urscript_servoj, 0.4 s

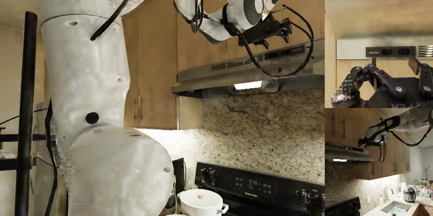R joints -1 -9 2 -103 -4 162 6, 707 20 967, 93 0 -37, 0 100 0, 69. Camera -92 -271 676, 60 80 5, 80 -60 -1
servoj([-0.0196, -0.1624, 0.0388, -1.7894, -0.0643, 2.8272, 0.1001])
rq_move(55)

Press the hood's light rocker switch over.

servoj([0.0033, -0.2259, 0.0166, -1.8647, -0.0125, 2.8323, 0.0470])
rq_move(1)
